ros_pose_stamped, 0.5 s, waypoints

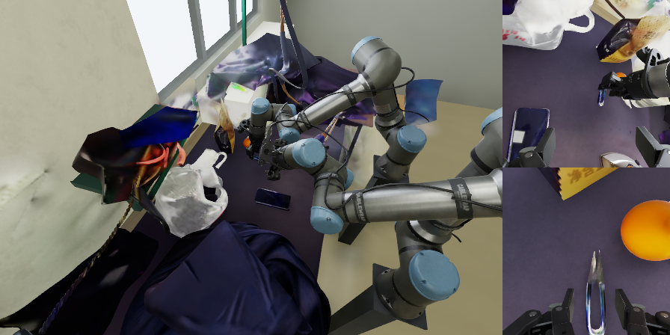R 681 -146 28, 10 -3 -99, -26 -97 0, 49. L 548 63 232, 47 -49 -73, 6 -81 58, 87. Camera 408 674 887, 22 -63 -74, -94 -33 0
right_pose: {position: {x: 0.6810, y: -0.1457, z: 0.0280}, orientation: {x: 0.990, y: -0.131, z: 0.051, w: 0.008}}
right_gripper: {position: 0.0488}
left_pose: {position: {x: 0.5480, y: 0.0634, z: 0.2317}, orientation: {x: 0.925, y: 0.103, z: 0.225, w: 0.287}}
left_gripper: {position: 0.0870}

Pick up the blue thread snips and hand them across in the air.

right_pose: {position: {x: 0.6821, y: -0.1481, z: 0.0165}, orientation: {x: 0.990, y: -0.132, z: 0.051, w: 0.009}}
right_gripper: {position: 0.0445}
left_gripper: {position: 0.0876}
